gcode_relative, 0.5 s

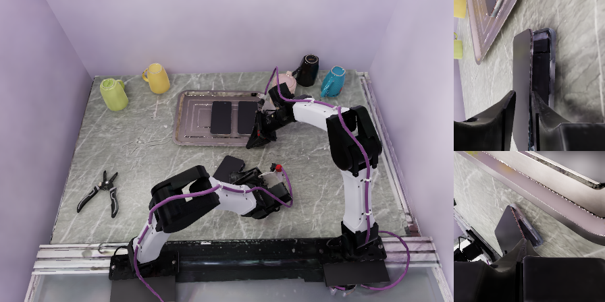R 369 -42 53, 6 69 -72, -2 -72 -70, 0. L 258 16 39, 90 14 -41, -30 -49 -82, 19. Camera -187 61 965, 51 -2 -86, -7 -100 -2

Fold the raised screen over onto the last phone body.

T1 G91 G1 X-0.2 Y-4.9 Z26.0 A-4.2 B1.3 C-4.3 S15.5
T2 G91 G1 X-12.1 Y-3.1 Z7.6 A3.1 B1.2 C0.6 S19.4
